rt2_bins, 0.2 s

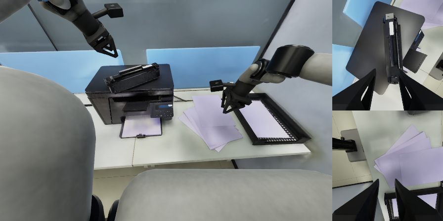R 412 -184 230, 2 21 -98, 99 -12 -1, 32. L 530 262 415, 43 -28 -86, -81 -53 -23, 45. Base. Camera 66 59 577, 69 0 -72, 0 -100 0

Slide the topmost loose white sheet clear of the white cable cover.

0 128 128 128 128 128 128 163 134 115 102 137 131 135 129 128 128 128
